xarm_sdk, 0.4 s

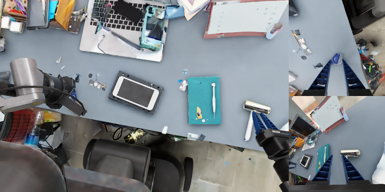R 253 -416 89, 73 38 -56, 4 -85 -53, 29. L 221 237 12, 0 1 -100, -90 43 0, 34. Camera 183 -169 863, 9 15 -98, 17 -98 -13
right.set_servo_cartesian([252.7, -415.6, 88.6, -136.9, -39.7, -28.1])
right.set_gripper_position(243)
left.set_servo_cartesian([221.3, 236.7, 12.3, 179.9, 0.3, -115.4])
left.set_gripper_position(288)

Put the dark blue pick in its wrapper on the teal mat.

right.set_servo_cartesian([252.7, -415.6, 88.6, -136.8, -39.6, -28.1])
right.set_gripper_position(249)
left.set_servo_cartesian([209.3, 229.9, 12.3, 180.0, -0.1, -98.8])
left.set_gripper_position(254)
